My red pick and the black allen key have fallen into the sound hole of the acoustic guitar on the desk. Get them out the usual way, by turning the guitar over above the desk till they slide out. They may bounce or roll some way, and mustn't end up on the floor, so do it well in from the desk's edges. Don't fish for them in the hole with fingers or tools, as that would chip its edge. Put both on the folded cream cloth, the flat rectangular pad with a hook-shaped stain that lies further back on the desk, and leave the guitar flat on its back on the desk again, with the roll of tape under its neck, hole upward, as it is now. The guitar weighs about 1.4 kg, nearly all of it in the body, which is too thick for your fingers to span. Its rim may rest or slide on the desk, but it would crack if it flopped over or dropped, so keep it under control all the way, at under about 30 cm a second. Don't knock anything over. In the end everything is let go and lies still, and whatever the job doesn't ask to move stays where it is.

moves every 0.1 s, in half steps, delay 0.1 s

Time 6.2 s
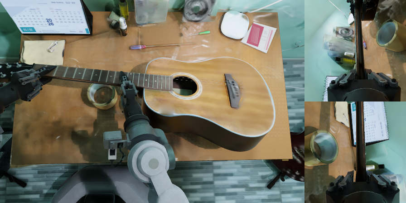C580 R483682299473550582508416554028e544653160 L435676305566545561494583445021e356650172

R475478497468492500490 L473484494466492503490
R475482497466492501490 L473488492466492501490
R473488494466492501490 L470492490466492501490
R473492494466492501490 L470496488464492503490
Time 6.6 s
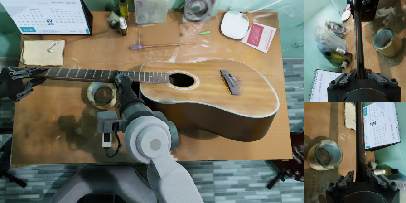C580 R479679297469570565505433574028e545654178 L431674301563560549497566425021e354648178

R473496492464492501490 L470498486464492503490
R472498490464492501490 L470500486466492501490
R472504488464490501490 L469506480464490501490
R470508486462490501490e555422605 L468510476462488501490
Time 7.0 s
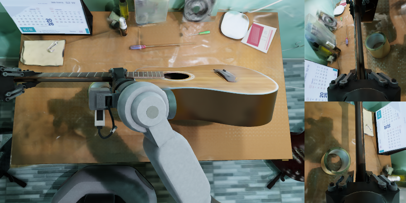C580 R474677295466584543500455589028e545649198 L426674297561571535501544410021e352646186

R473514483462488499490e566400610 L470514474464488501490e462464530
R477520483463486495490 L472518474464490499490e453456527
R477526481461488495490 L472526472464492499490
R479530479461490495490e504414588 L474528471461490497490
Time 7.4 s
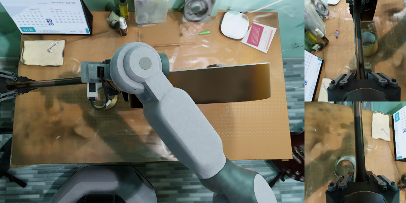C580 R469678292464592517493480598027e553633218 L421677291559578520509518402021e346640192

R485526480461490493490 L478522475463490497490e474466530
R487520480461492493490 L481516478463492497490e468456535
R485516476461492493490 L479514477463494497490
R488512473460492491490e462404578 L480512472463494495490
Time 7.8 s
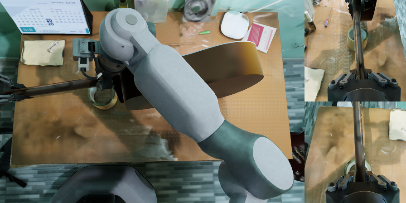C580 R465682289467594489487507599027e551615235 L417681285561579502515490402021e342634197

R489516467460494491490 L482514470463494495490e484468528
R495518466460496491490 L484514472463496495490e474454534
R498522458460498491490 L487518467463498495490
R504526453462498489490 L489522467463498495490
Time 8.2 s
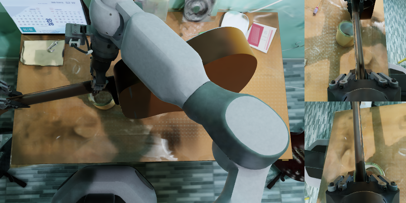C580 R462683284471588463485534593027e541598249 L415684277565574482517463408022e339628203

R506524453468498490490e429440538 L492520469471498496490
R509520460477498493490e445460524 L493514477482500498490
R509516466483498494490 L496510482486500498490e490476514
R508514471487498496490 L494506487490498497490
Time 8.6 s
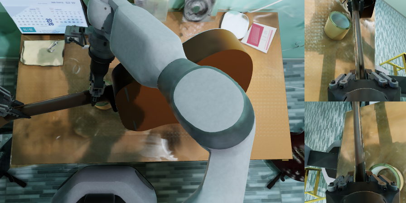C580 R462686277474581447486551585026e528586256 L415689270567567468515446417022e337622207

R507510479490498497490 L491502493494498499490
R507508481492498497490e477488507 L494500497494498499490
R509510481492498497490 L494502497e488472514
R507508479492500497490 L493502495496500501490e486468514
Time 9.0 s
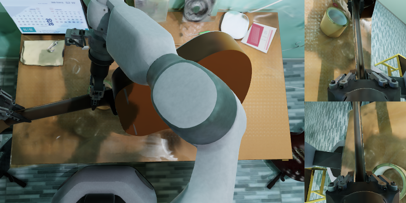C580 R462687274475578442486556582026e523583258 L415690267568564465515441420022e336620208

R505508479492498497490 L491500495494500501490
R505508479492498497490 L493502495
R508508485495498497490 L494502499496498501490
R508506487 L494500501e492472513
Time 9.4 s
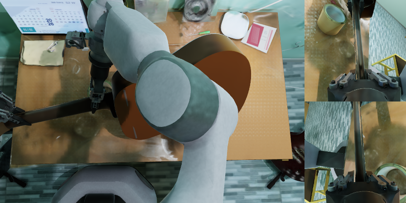C580 R462688272476576439486559580026e518581258 L415691265568563462514439422021e335617210

R507506489 L495498505e490470514
R505504489 L491498505
R505504491 L491498505
R505504491 L493498505
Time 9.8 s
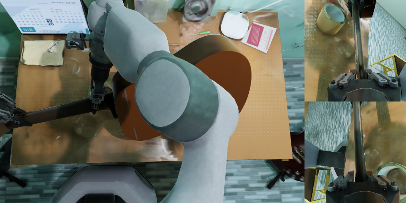C580 R462688272476576439487559579026e518581258 L415691264568563462514438423021e334614211

R505504491 L493498507
R505504491 L493498507
R505504491 L495498505
R505504491 L495498505
R505504491 L495498505
R507504491 L495498505
R507504491 L495500505
R507504491 L495500505
R507504491 L495500505
R507504491 L495500505
R507504491 L495500505
R507504491 L495500505
R507504493 L495498505
R507502493 L495496507504500499490
R508496499506500501490 L498490512512500502490
R511490505514500502490 L500486516519500503490e477460495
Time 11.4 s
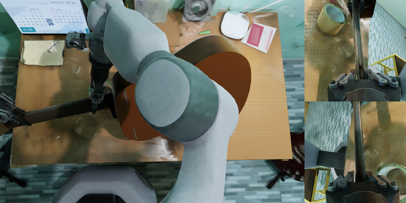C580 R462688272476577440487558580026e519580258 L415690265568564463514439422021e333613211

R513484506521500503490 L502480518521500503490e475454495
R511484509523500503490 L502484514521502505490
R512484513521500503490 L504486514521502505490
R512486516520500501490 L506488513521502505490
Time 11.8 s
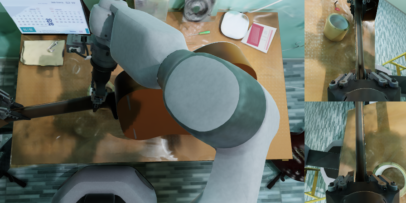C580 R463685273473583452486546588026e528571256 L415686269566570473516452413020e329607209

R511488521520500501490 L506492515521502505490
R509490521521500503490 L504494514519502503490e489480493
R508492517517502504490 L504498512515502504490e490480497
R506492515514502502490 L501500508511500505490
